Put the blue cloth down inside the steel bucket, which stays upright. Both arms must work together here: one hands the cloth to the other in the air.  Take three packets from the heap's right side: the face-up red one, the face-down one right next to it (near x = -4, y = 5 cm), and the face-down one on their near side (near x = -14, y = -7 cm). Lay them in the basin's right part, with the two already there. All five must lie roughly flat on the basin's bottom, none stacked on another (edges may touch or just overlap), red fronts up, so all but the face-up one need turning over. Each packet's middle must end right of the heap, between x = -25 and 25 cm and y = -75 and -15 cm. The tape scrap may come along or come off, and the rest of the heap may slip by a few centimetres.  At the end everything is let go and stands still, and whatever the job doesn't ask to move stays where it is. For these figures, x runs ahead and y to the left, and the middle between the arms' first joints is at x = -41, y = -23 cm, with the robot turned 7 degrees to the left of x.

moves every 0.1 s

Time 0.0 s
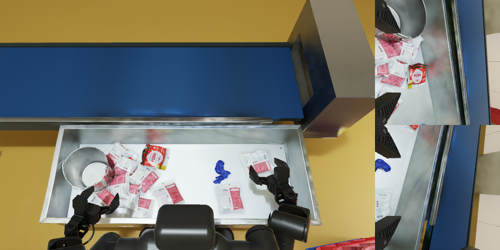C565 R577788340478557579596499527108e572778215 L407797312522561576596499473108e414750182

R497501503e501501502
R489503510500498502500e503502507
R475507519500495505500e506504514
R464511527500494507500e508505521
R452514532500493509500e510506527
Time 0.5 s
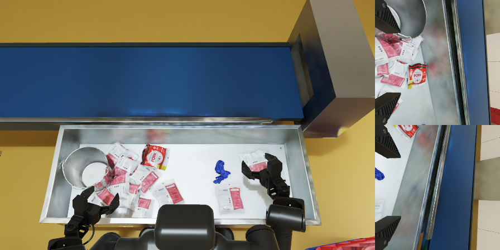C565 R566791349470555578594506533108e574779222 L407797312522561576596499473108e414750182

R442516534498491509500e512505533
R435520532496489508500e515504539
R431524528494489506500e516501542
R431530521492490504500e516499544
R436536513489490502500e517495545
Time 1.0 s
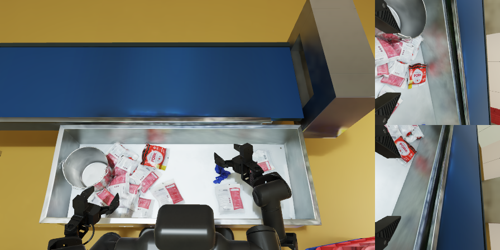C565 R533804361451558565586521546108e581780241 L407797312522561576596499473108e414750182

R446543504487491498500e518492546
R460548497486493494500e518488544
R475552490485494491500e517485542
R494555486484496487500e517483539
R512554484484499485500e516481536
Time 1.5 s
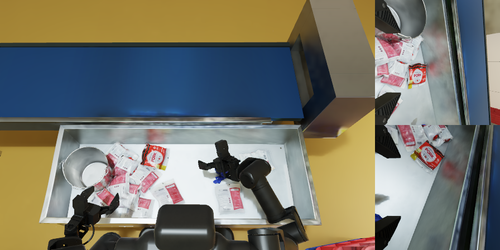C565 R519830356457579542586522547108e589773261 L407797312522561576596499473108e414750182

R527550483485501483500e515480531
R540545483486502482500e515480526
R546537484488503483500e513481521
R548529486490504485500e512483516
R543521488492504487500e510486512
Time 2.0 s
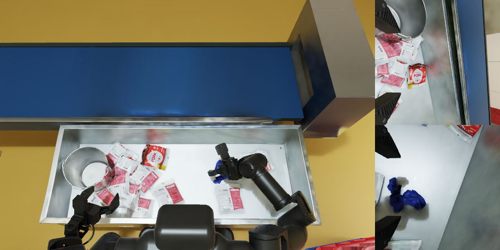C565 R537849348481595526592507539108e595765273 L407797312522561576596499473108e414750182

R535514492495503490500e507489509
R521507496497502494500e505493505
R510503498499501497500e502497502
R503500500
hold
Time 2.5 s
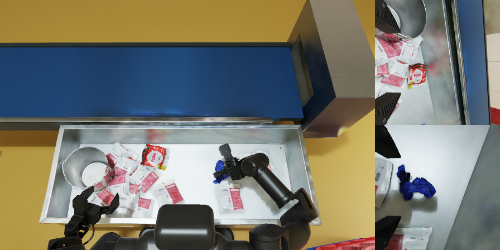C565 R547852346492597522593500536108e597762275 L407797312522561576596499473108e414750182

hold
hold
R501511501500501500482
R501521502500502500482
R499533500499503501485
R498540500499503501492
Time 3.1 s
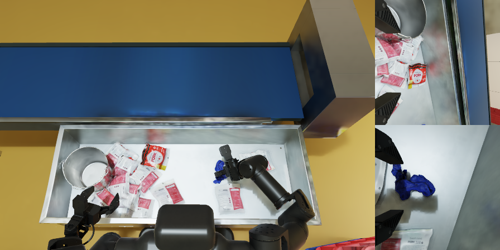C565 R548861348492597523594500533090e594764275 L407797312522561576596499473108e414750182

R498538500
R497533500
R497525503
R498522504
R497517504
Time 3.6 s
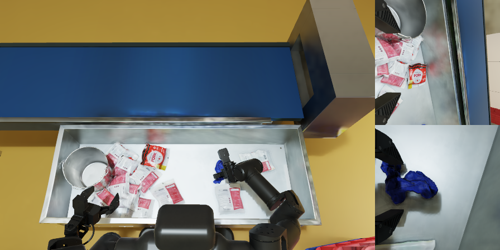C565 R547876349492597522595500532089e588768277 L407797312522561576596499473108e414750182

R497514503
R498507502
R498502501
hold
hold
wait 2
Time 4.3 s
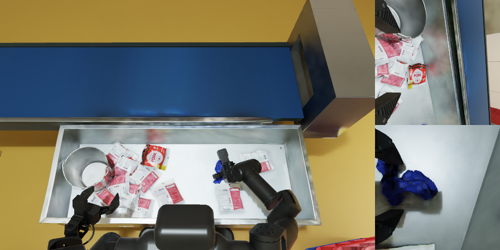C565 R547879350492597522595500532089e586768278 L407797312522561576596499473108e412750182

R499500500500501500460 L506499503500503500487
R500500500500501500460 L513498507500507500487
R500500500500501500460 L521497511501511500489e467494511
R500500500500500500460 L524496513501513500495e461493515
R500500500500500500460 L525498511500513500500
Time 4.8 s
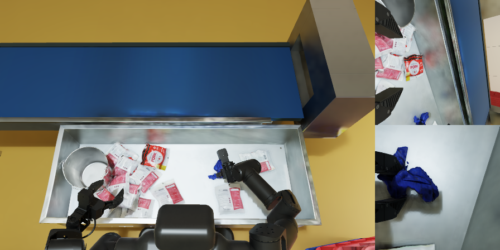C565 R546879350493597522595500532042e586768278 L415795317532560573592500460095e402749186

R500500500500500500460 L525497512500513499500
R501487497500500500460 L526496513500513499500
R502475494500500500460 L525496514501513500500
R504460493501500500460 L525496514501514500500
R505451491 L525496514500514500500
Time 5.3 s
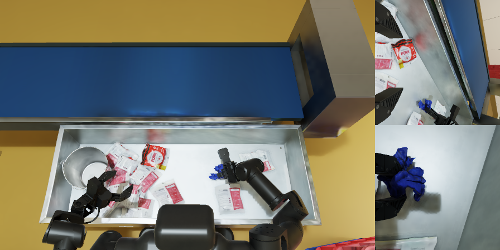C565 R547870347493597522595500531039e591767275 L427794323549559564580500440095e388752198

R495446493503495501490 L525496514500513500500
R486445495505491502490 L525496513501513499500
R467450498509483504490 L525496513501514499500
R455455502512478506490 L525496514500514500500e476497541
R446460502513475508490 L525496514500513500500
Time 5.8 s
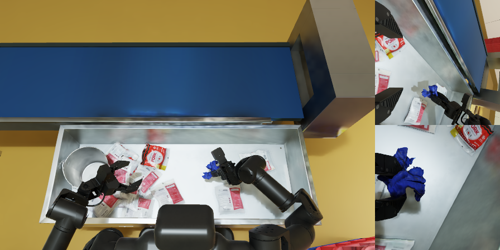C565 R532842345478592531583501555039e600760273 L441791331564559549561500421095e374752220

R445462504513474508490 L525496514501513499500
R444463504512474509490 L526496513501513499500
R443462504511474511490 L525496513500513500500
R445463504510474512490 L525496513500514500500
R445463504509474512490 L524496514501514500500
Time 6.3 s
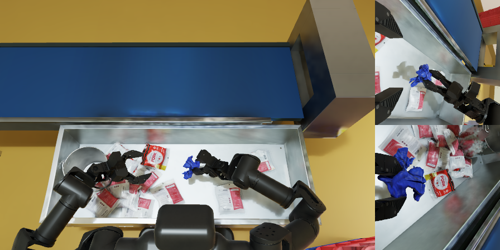C565 R501823347444578529548502588039e602755278 L455789338575558533540500408095e367749241

R455470504506478510490 L520497512501511500500
R464476504505483508490 L516497510500509499500
R482488503503492504490 L509498506500505500500
R495497501 L503499503
hold
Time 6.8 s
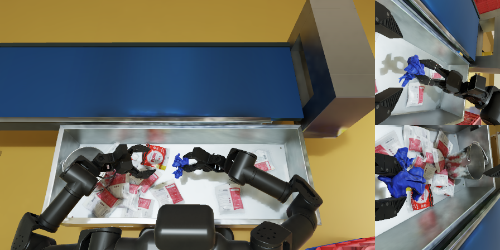C565 R490815347432570521530500595039e600753283 L460788341578557525530500405095e367749252

hold
hold
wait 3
L508508502
L517515504
L528523504
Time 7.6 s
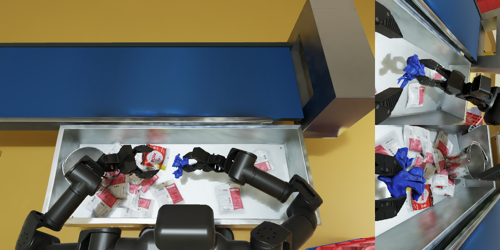C565 R490815347432570521530500595039e600753283 L464792342577558525530501405095e370753254

L533527506
L536529505
L535528506
L530523505
L524518505
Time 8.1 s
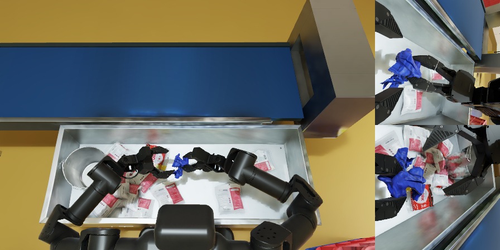C565 R490815347432570521530500595039e600753283 L480806345578558525530501405095e381765261

L517512505
L513509504
L507505503
L503502501
hold
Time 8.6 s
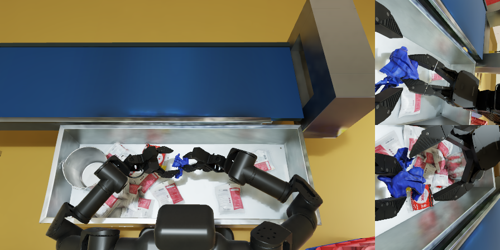C565 R490815347432570521530500595039e600753283 L485809347578558525530500405095e384768263

hold
L500500501500500499460
L500500501500500499460
L500500500500500500460
L500499499500500500460
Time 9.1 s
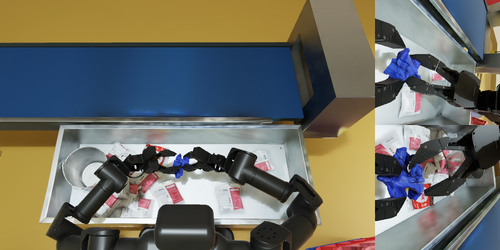C565 R490815348433571522531500595039e600753283 L484810347578558525530500405056e385768263

R498499498 L501498500500500499460
R497499497 L501497500500500499460
R495498496499499501460 L502497500500500499460
R492496495499498502460 L503498499500501499465
R491496494499498502460 L503498499500501499468
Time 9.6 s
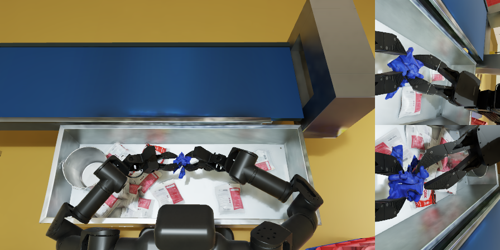C565 R492816349434572522532499595041e600752283 L484810347578558525531500405033e384768263

R491496494 L503498499501500500468
R491496494 L503499499501500500468
R491496494 L503499498
R491496494 L502499498
R491496494 L502499499
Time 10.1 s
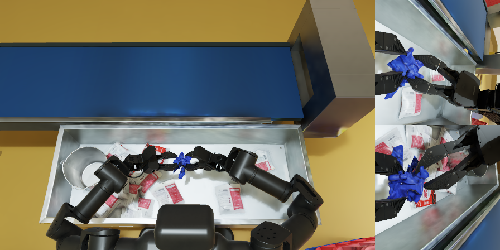C565 R492816349434572522532499595040e600752283 L484809347577558526531501405033e384768263

R491496494 L502499499
R491496494 L502499499
R491496494 L502499499
R491496494 L502499499
R491496494 L502499499
R491496494 L502499499
R491496494 L502499499
R491496494 L502499499
R491496494 L502499499
R491496494 L502499499
R491496494 L502499499
R491496494 L502499499
R491496494 L502499499
R491496494 L502499499
R491496494 L502499499
R491496494 L502499499
R491496494 L502499499
R491496494 L502499499
R491496494 L502499499
R491496494 L502499499
R491496494500498502540 L502499499
R491496494500498502540 L502499499
R492496495500498502535 L502499498
R497497501500500501517 L501501498
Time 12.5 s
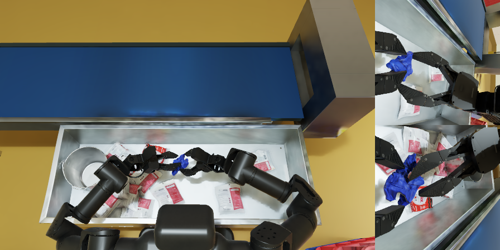C565 R489814346431570520529501596076e600753283 L485809347578557525531501405033e385768263

R504501503500501499505
R504502503
R503502502
R503502502
R502501501
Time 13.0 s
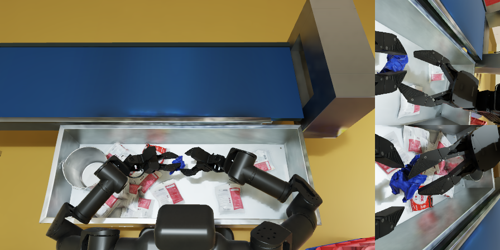C565 R489815347432570521530501596079e600753283 L485809347578557525530501405033e384768262

hold
hold
R511490497 L488492497
R521479494 L477483493
R540487495501499495500 L456477494499493503490
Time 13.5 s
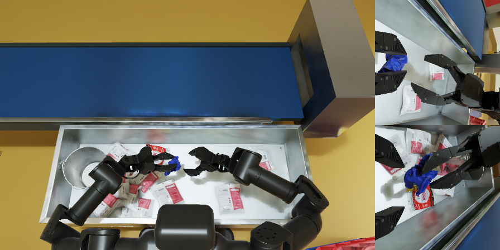C565 R494811346432571520530501595079e604750281 L480806345578558525531500405033e381766261

R554500496502499491500 L442476493498487506490
R562518499503499488500 L429480495497481511490
R560529499503497486500 L425483496495477513490
R560536499503497486500 L424484496493476513490
R560535500504497486500 L423483497493475512490
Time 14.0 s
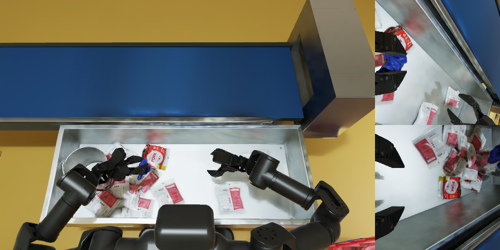C565 R526821348449583524524487596079e615739273 L441797341551575542565498424033e368750245

R561536499504497486500 L422483499492474511490e504506487
R560536498504496486500 L423484499491475510490
R561536498505496486500 L423488501491476509490
R560536498506496487500 L422493502490476508490
R561537498506495487500 L420502501488477507490e479455505
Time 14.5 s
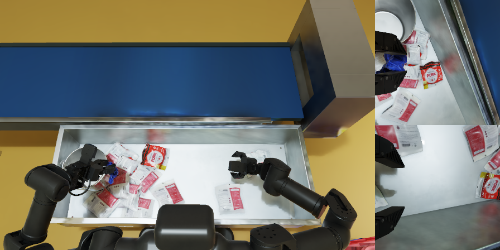C565 R554836350467589531513471595079e619735267 L407793338522588542590499456033e367749244

R562537497506495487500 L416510500486478507490e482456506
R561536498507495487500 L419516498485479505490
R561537497508494487500 L421518497485480504490
R561537497508494488500 L436516496487483503490
R561537496508494488500 L449513497489486502490e494462517
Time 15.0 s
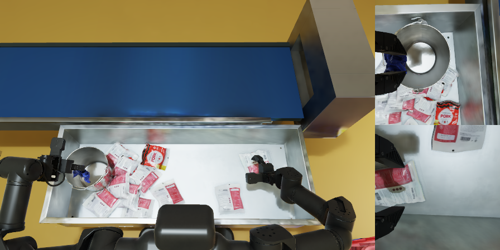C565 R588854352485588545492453588079e619736263 L366801336502598521600500492033e360730250

R549532497507494490500 L472507499494493501490e496473510
R539527496505495493500 L490503498498498501490
R519515497502497497500
R506507496
R496502499
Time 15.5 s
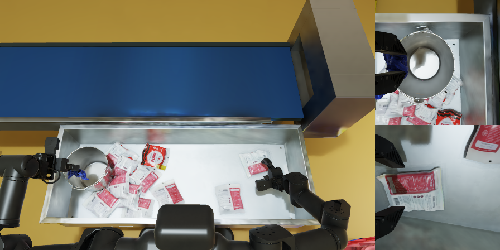C565 R602862352489586550483449584079e618740264 L361802336501598517600500496032e359724252

R497502499
R497502499
R497502499
R498501499
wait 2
R499508501502500500500 L501515502
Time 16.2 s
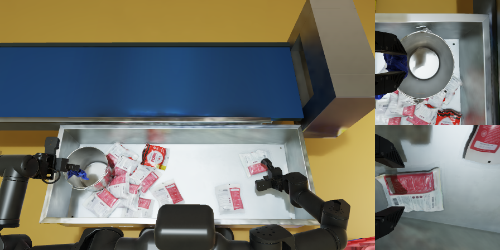C565 R601863352489586550483449584079e618740264 L361802336501598518600500496032e359724252

R499517503503500500500 L501529505
R499526502503500501500 L502547504
R500528504504501501500 L501557505
R500522507503501500500 L500563502
R498515510502501500500 L498564500497500501490
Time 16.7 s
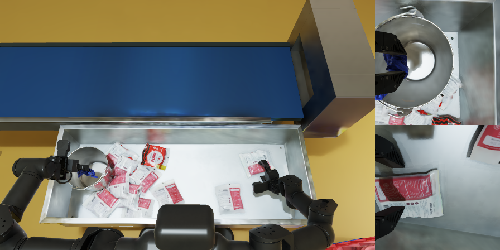C565 R601873354488582555484443581079e611750267 L364823342502598520600499497032e360717260

R497505519504502501500 L496565499497501502490
R495500524506503501500 L496566498497501502490
R494497527506503501500 L497559498497500501490
R494497527506504501500 L498550501
R494495527507504501500 L498539503
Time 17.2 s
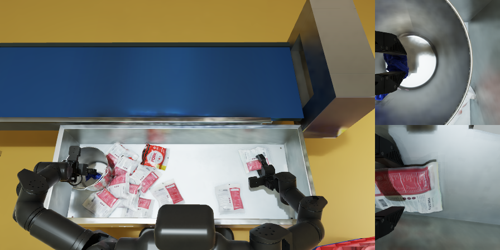C565 R598875364490577562488437576079e605756271 L364852345501598518600499497032e369719284

R493496525507504501500 L498532503
R492496519506504501500 L498524503
R490496514505503501500 L499520503
R490496510505502501500 L499511501
R500500500500500500500 L500500500
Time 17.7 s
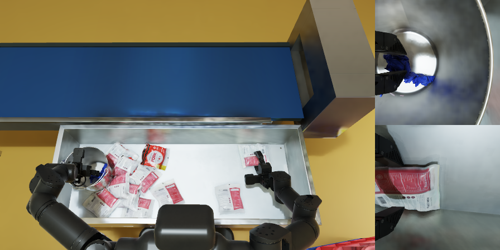C565 R595874370492573568491431572080e602759273 L363863346501599517600500497032e375728290

R500500500500500500500 L500500500
R506501500
R503501499 L500502498
R504500499
R503500500
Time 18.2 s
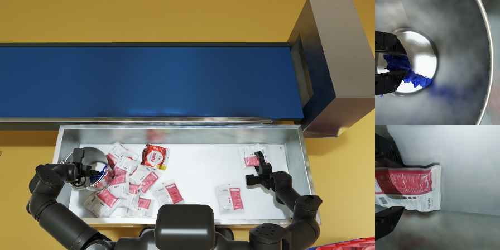C565 R596874370492572568491431572080e602758273 L363864346501599517600500497032e375728290

R503500500
R502500500
hold
hold
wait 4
R501498496501499500500 L499500500500500500540
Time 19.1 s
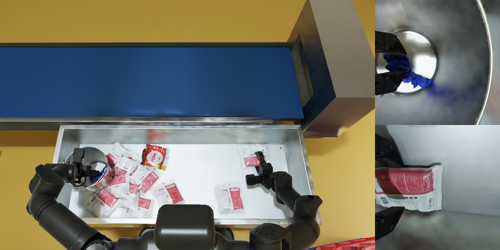C565 R596874370492572569491431572080e602758273 L363864346501598517600500496032e375728290

R502496492502498501500 L499500500500500500540
R513497491502499501500 L500500500500500500540
R522498492503501500500 L500500500500500500540
R530498496503504499500 L500500500500500500540
R531499498502505500500 L500500500500500500531
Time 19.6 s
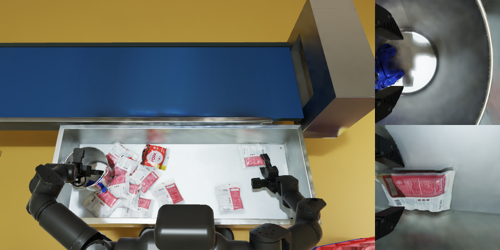C565 R605872367492569572493428569080e603758271 L363864346501598517600500496096e374727289

R520499507502504500500 L500485498500500500518
R508499514 L499471495500500500507
R498498519 L500454494
R499496519 L503443493
R498495517 L505437495
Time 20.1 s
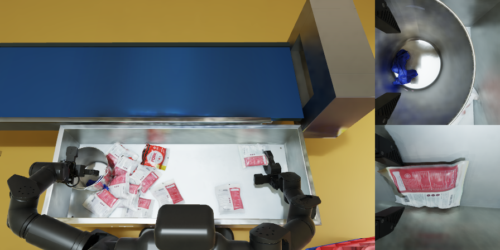C565 R609873372495569572494428569080e598761275 L362844341500599516600501496108e366717276

R497491518 L506436498
R495487520 L504437498
R494486520 L505436499
R494486518 L506444503503500499500
R496488515 L505452507504500499500
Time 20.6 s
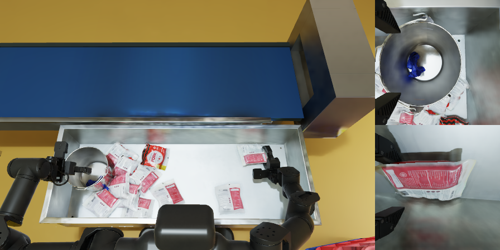C565 R607870378494569572494428569081e597760278 L363819336500599515600500497108e359722255

R498491510 L502473504
R499494506 L501490504
R500496504
R500497503
R500497503
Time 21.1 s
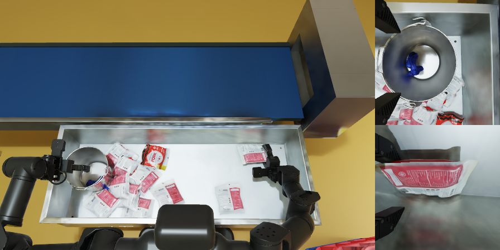C565 R607868380494569573494427568081e598759278 L363812337501598517600500497108e360724253

R500497503
R500498502
hold
hold
hold
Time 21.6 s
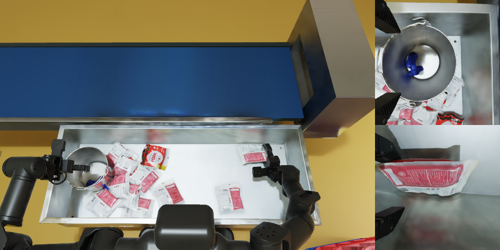C565 R607868380494568573495427568081e598759278 L363812337501598517600500497108e360724253

L500515502500501499460
L501529504499501498460
L501549500497501498460
L500560500497501499462
L497567495496501499478
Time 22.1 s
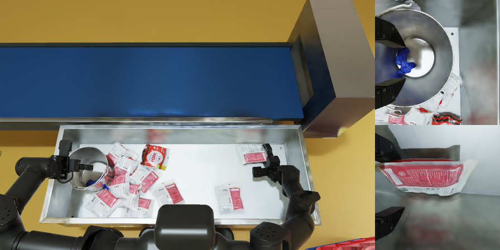C565 R607868380494568573495427568081e598759278 L365827343505598520600496495063e361713265

L497569494495502499488
L500565495496502497495
L504559497497502496500
L505555495496502494500
L509551496497503492500
